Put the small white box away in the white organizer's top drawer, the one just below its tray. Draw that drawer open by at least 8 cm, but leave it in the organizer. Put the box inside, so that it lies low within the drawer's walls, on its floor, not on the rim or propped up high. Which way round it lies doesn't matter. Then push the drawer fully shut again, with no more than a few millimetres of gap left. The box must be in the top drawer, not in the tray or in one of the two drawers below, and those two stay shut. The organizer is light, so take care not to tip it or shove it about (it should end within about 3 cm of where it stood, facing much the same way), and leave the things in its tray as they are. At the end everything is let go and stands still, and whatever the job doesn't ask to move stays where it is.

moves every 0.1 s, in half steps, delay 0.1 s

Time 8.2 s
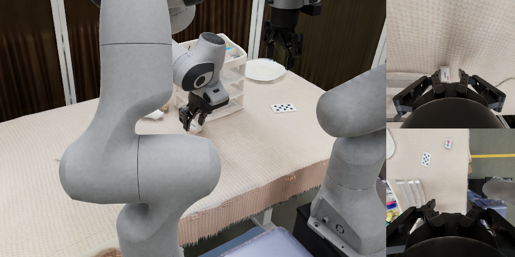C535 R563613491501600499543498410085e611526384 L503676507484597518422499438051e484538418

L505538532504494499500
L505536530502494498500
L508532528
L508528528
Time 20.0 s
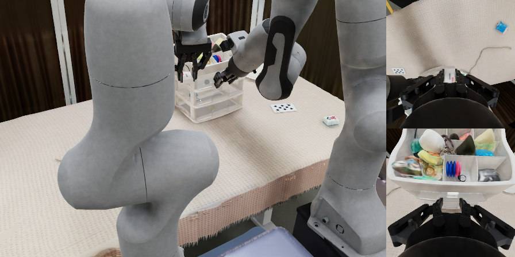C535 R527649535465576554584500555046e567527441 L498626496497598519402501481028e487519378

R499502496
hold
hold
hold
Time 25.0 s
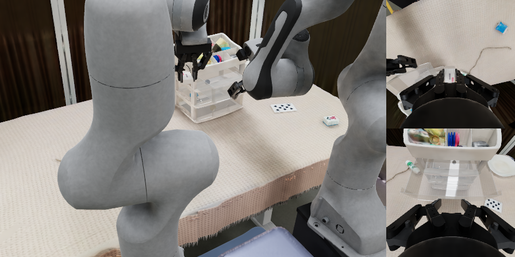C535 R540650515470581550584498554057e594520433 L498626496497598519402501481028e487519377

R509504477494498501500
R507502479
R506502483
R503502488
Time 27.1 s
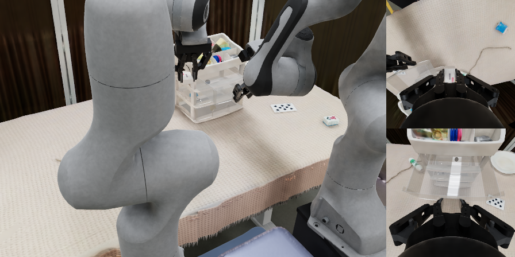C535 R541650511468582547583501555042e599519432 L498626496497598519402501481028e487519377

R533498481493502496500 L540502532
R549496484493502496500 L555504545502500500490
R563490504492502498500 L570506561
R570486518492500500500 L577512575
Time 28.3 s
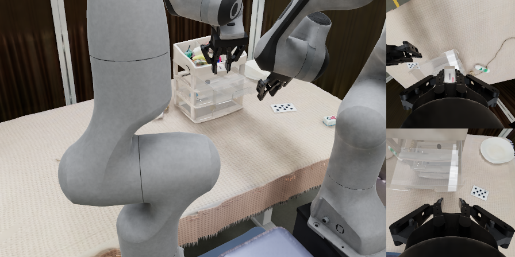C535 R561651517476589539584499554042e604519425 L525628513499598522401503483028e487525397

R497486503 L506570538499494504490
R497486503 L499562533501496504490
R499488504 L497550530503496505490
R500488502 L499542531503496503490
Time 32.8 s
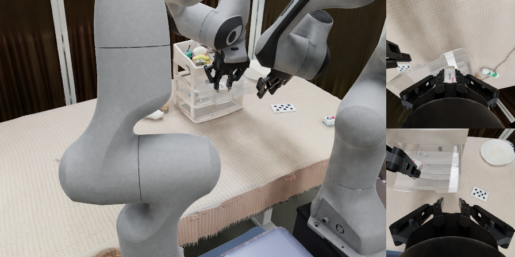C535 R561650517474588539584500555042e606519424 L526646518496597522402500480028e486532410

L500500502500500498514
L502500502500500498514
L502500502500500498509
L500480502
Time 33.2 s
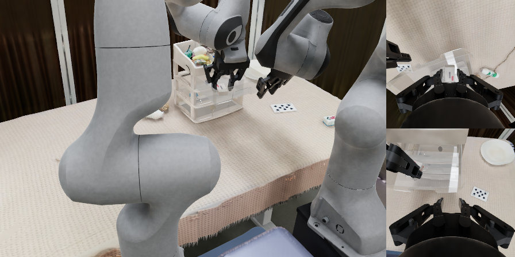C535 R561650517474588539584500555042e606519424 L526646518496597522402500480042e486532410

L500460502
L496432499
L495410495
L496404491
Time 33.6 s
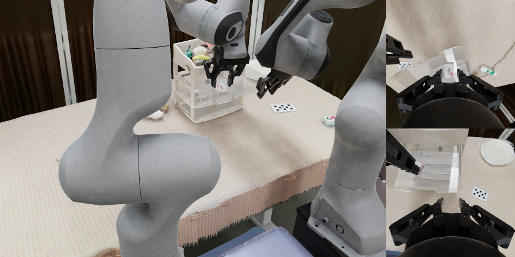C535 R561650517474588539584500555042e606519424 L525641519495597524402500479042e486530408

R491498496502502502500 L481412477497504497500
R481498492 L465424465495506497500
R476500486503500503500 L451438454495506497500
R470502477 L435460442495506497540
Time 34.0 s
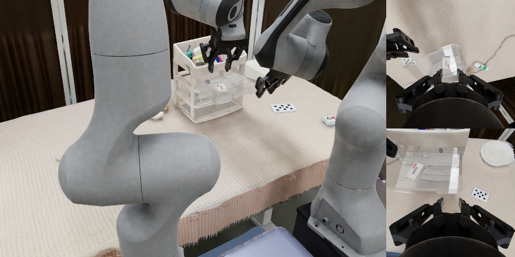C535 R559649517474588540584500555042e606519424 L522628517495597525402500479042e486526399

R466506470503500503500 L429474433495504497540
R465508463 L427484426495504497540
R474508469 L448492441497504497530
R476508470502502502500 L449490443498506498518
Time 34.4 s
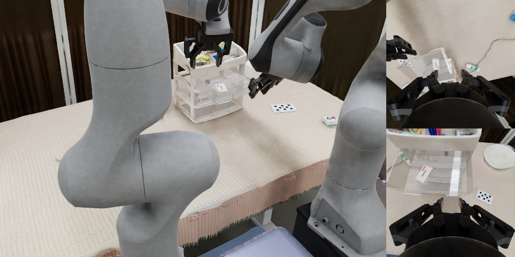C535 R553649515472587541583501555042e605519425 L510623509495597523402500479073e486522389

R474506469 L447488445499506496506
R469508466504502501500 L440486441499506496500
R476508470e493502515 L451488454501506496500
R474510478e489502522 L447486453501504496500
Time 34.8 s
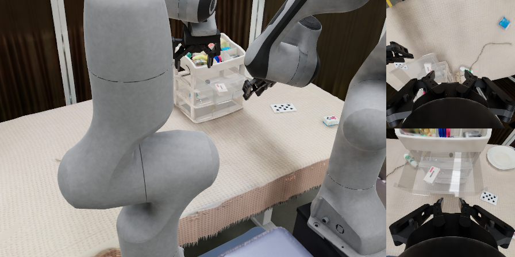C535 R548648511471585543584501554042e604519426 L500621501494597522402499479085e487519379

R469510485502498500500 L446486451501506496500
R474504498 L460490460501506496500
R483504512504500501500 L463490463501506496500
R489502522504502501500 L469490466501506494500
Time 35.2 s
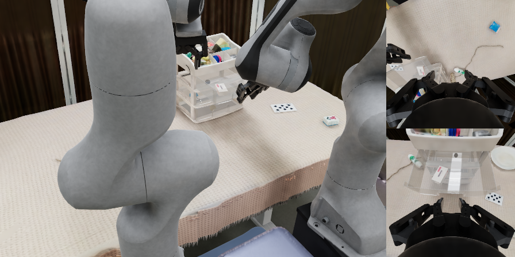C535 R543649509470585544584501555042e603519429 L493619496494597522402498479085e488518372

R487504528506500501500 L483494476501506494500
R483504529 L493496486501506494500
R477506538506500501500 L504498493501506496500
R471504547508500502500 L509500498501506496500
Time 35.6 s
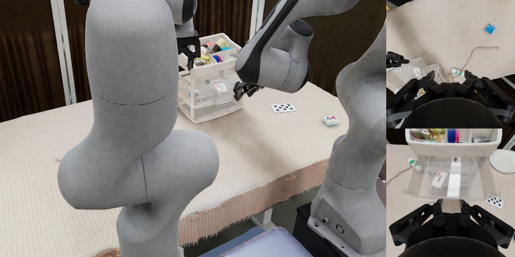C535 R541649512468583546584502554042e602520433 L488618492494597522402499479085e488518368

R467504556508500502500 L510500500501506494500
R464504559508500500500 L510500502501506494500
R463504561510500500500 L508500502501504496500
R461502563510498500500e464520557 L504500501
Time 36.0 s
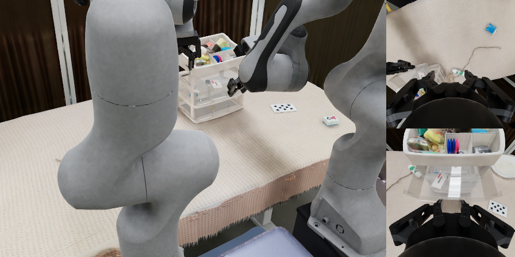C535 R537649520466580549584503554042e596521438 L489618492496597523402500480085e489518368

R459500564512498503500e480524567
R459504560509498504500e491528574
R464512549505498503500e501528574
R469522538
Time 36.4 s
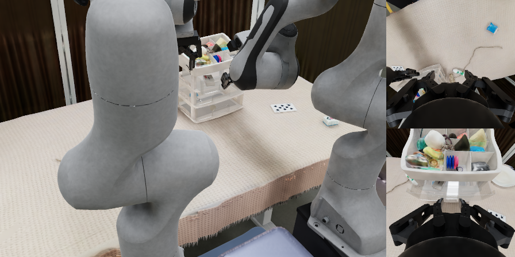C535 R532646528467576555585499553042e591522442 L490618492496597523402501481085e489518368

R477528528495496503500
R484530523493496503500
R488530516493496503500
R491530512494496501500
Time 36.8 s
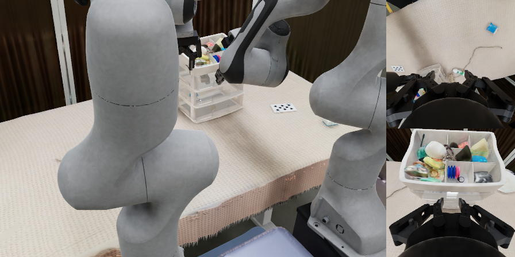C535 R528645533465575556585499553042e590524447 L489618492496597523402501481085e489518368

R491530512494496501500
R489530512494496501500
R489528512494496501500
R488528509494496501500e501516533
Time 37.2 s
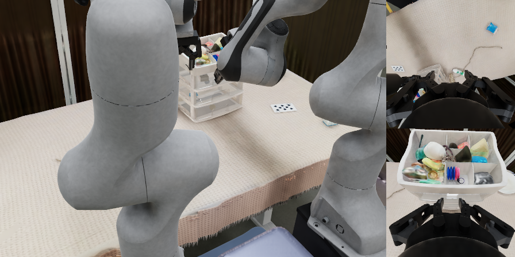C535 R527646535465575556585499553042e590525449 L489618492496597523402501481085e489518368

R490528506494498501500e500514529
R493528505494498501500
R494526501494498501500
R494526499492498500500
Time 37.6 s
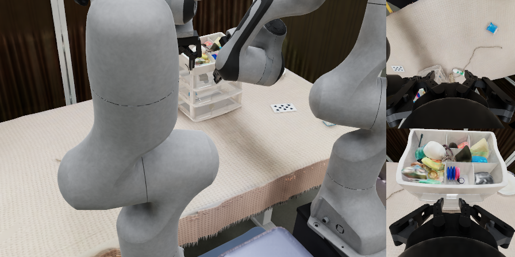C535 R527646536465575557585499553042e589525450 L489618492496597523402501481085e489518368

R495526497492498500500
R495526497494498501500
R498522498494498501500
R503518497
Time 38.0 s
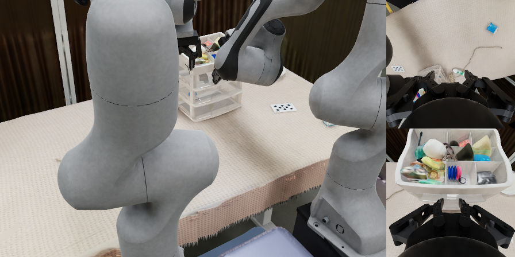C535 R525648537465576555584501553042e589526452 L489618492496597523402501481085e489518368

R505510497
R504504499
R504498499
R504496499
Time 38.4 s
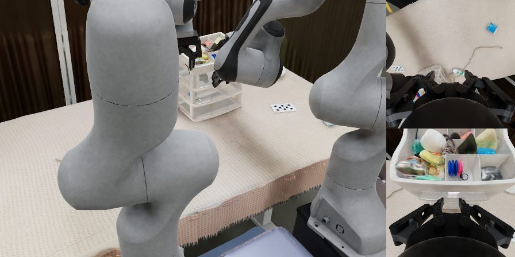C535 R525650536464576554584501554042e590527453 L489618492496597523402501481085e489518368

R504496499
R504496499
R502496498
R500496498
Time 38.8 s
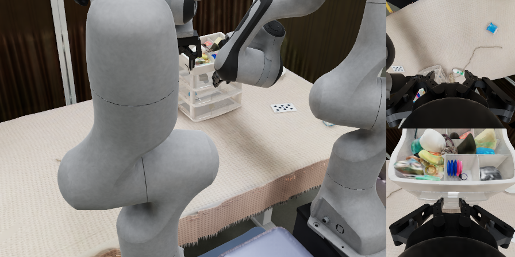C535 R526650536464577554584501554042e590527454 L489618492496597523402501481085e489518368

R498494498
R498494498
R500496498
R502496498
R502496498
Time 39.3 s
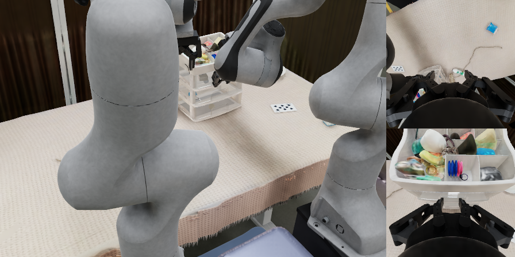C535 R526649536464576554584501554042e590527453 L489618492496597523402501481085e489518368

R502498498
hold
hold
hold
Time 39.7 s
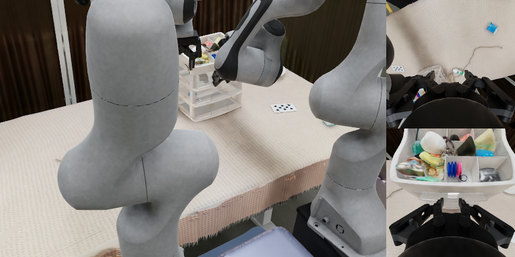C535 R526649537464576554584501554042e590527453 L489618492496597523402501481085e489518368

R501502496
R507496487
R513492478
R522486468
R527484463
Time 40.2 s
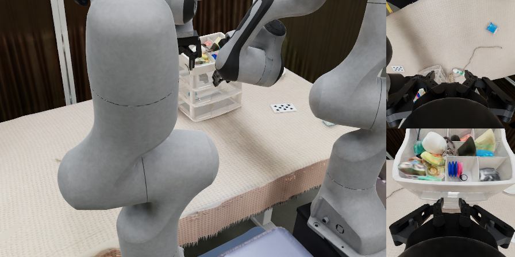C535 R526648535464576554584501555042e591526452 L489618492496597523402501481085e489518368

R529484462
R523488470
R518490475
R513490480
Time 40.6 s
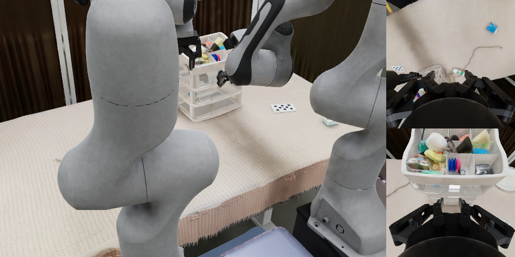C535 R530647531464577553584501555042e592523445 L489618492496597523402501481085e489518368

R508488481
R510488482
R512488484
R514488485
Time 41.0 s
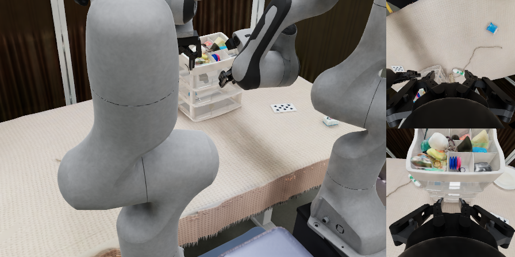C535 R531646528464577553583501555042e591522442 L489618492496597523402501481085e489518368

R510490490
R508492494
R500492498
R494492499
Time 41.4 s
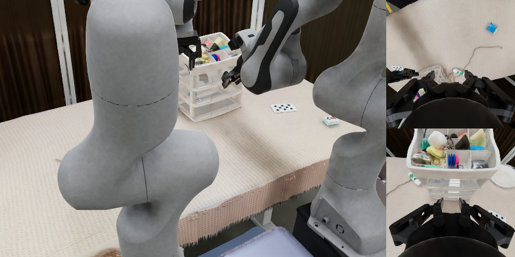C535 R533645526465577553584500555042e590521438 L489618492496597523402501481085e489518368

R492492500
R493492503
R493492503
R495492503
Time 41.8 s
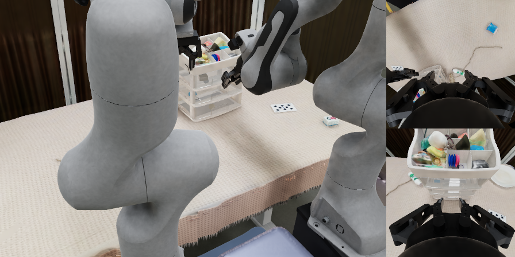C535 R533645526465577553584501554042e589521437 L489618492496597523402501481085e489518368

R497494503
R499494504
R499496504
R499496504
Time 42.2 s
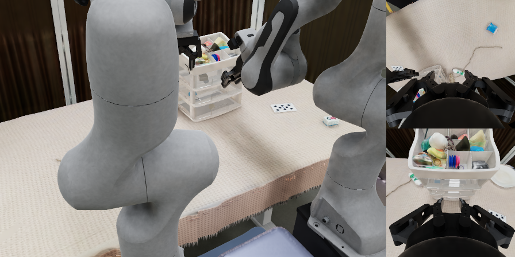C535 R532645526465577553584501554042e589521437 L489618492496597523402501481085e489518368

hold
hold
hold
hold
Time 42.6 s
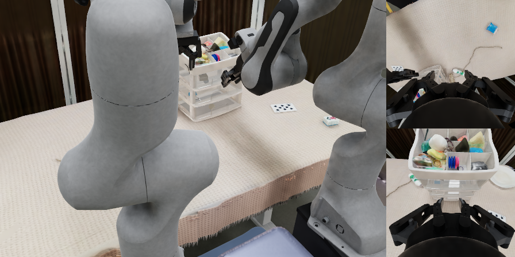C535 R532644526465576554584501554042e589521437 L489618492496597523402501481085e489518368

hold
hold
hold
hold
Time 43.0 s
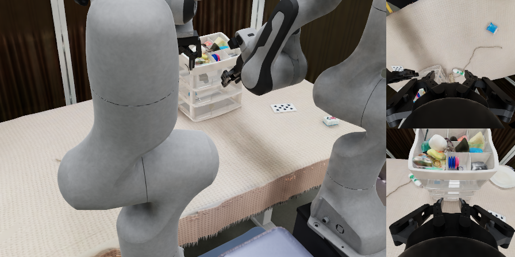C535 R532644527465576554584501554042e589521437 L489618492496597523402501481085e489518368

hold
hold
hold
hold
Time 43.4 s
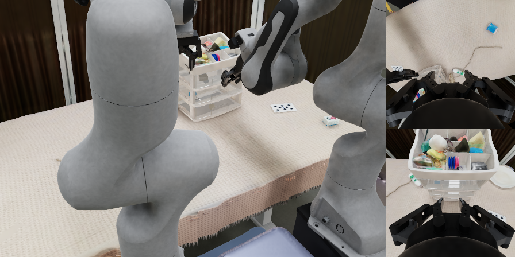C535 R532644527465576554584501554042e589521437 L489618492496597523402501481085e489518368

hold
hold
hold
hold
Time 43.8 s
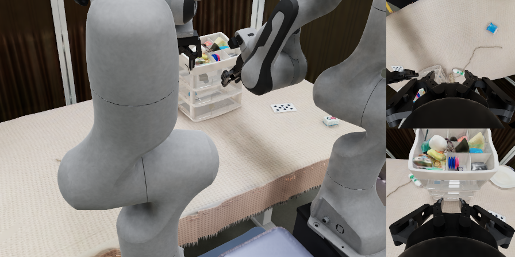C535 R532644527465576554584501554042e589521437 L489618492496597523402501481085e489518368

done
